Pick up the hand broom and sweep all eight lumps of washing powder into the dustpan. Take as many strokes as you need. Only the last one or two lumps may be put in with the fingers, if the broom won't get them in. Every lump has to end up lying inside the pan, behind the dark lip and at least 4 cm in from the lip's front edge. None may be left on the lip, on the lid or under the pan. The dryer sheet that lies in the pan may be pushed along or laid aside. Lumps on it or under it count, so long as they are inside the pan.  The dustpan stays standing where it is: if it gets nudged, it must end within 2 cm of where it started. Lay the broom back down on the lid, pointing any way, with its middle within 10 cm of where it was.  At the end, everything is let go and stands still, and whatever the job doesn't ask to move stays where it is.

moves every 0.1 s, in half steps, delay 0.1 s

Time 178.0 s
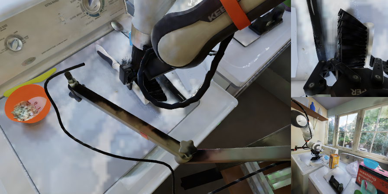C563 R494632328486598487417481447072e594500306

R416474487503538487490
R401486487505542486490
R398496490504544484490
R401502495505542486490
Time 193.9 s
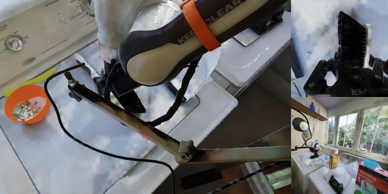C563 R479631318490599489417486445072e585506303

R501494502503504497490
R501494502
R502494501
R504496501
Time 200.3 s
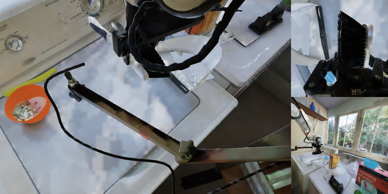C563 R495605332490599491416487447072e603491298

hold
hold
R500506492500484500490
R497512482500468500490
R497516474500454500490
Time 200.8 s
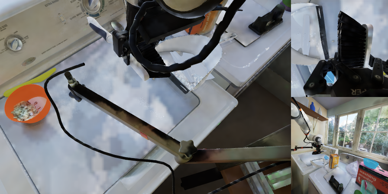C563 R495605332491599491418487444072e603491298

R495520472499448498490
R495524474499444498490
R496526476501442498490
R496528478501442496490
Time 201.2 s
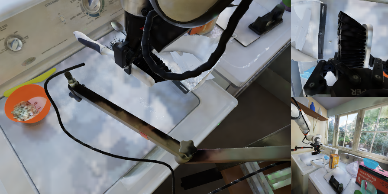C563 R494607326492599489434487426072e602491298

R497530480501440496490
R498528484501440496490
R498528484503440495490
R496526486503440495490
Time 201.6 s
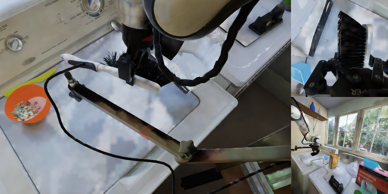C563 R494610321494599488457486411072e601492299

R496526486503440495490
R497526488501440496490
R497526490501440496490
R500524494499440498490
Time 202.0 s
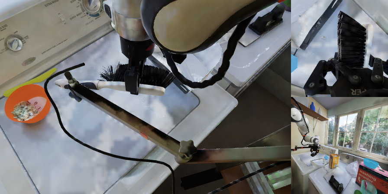C563 R495613316498599488484487402072e600493299

R501524496498442501490
R503524497499442502490
R508524500497442505490
R512526499498440507490
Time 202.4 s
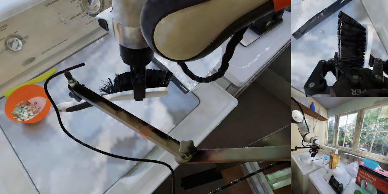C563 R495615313499599486511486402072e599494301

R512526499498440507490
R510526497498442509490
R509526495499442511490
R507526496499442511490
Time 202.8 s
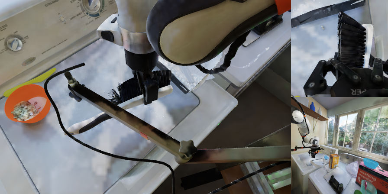C563 R498618311501599483539484409072e600494302

R509526495499442511490
R508526498497442511490
R508526498497442511490
R507526502497440511490
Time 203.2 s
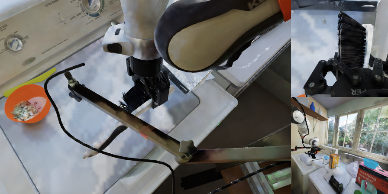C563 R501621309501598481563485424072e601494304

R505524505497440511490
R506524515497454511490
R509522525494468510490
R507520527494480508490
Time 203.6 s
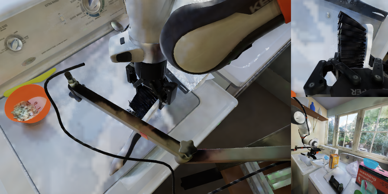C563 R504623308502598479580486442072e602495306

R505516528494486508490
R500512523494488508490
R499510519493490506490
R496508518493492506490
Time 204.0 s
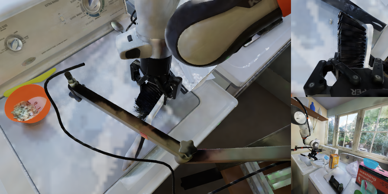C563 R507625312501597477584487447072e603495308

R496508516493494506490
R496508516493494506490
R494506510495496505490
R491506506495496505490
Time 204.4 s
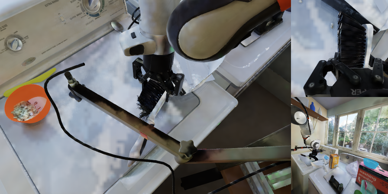C563 R508626314501597476585487449072e604495310

R488504503495496505490
R488502501497496503490
R486502502
R486502502
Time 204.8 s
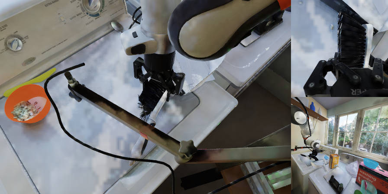C563 R509626315501597475586487450072e604496310

R486502502
R486502504
R489500505
R493500504
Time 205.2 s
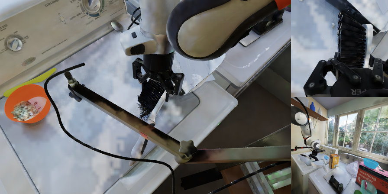C563 R508627314500597474586487451072e604496311

hold
hold
hold
hold
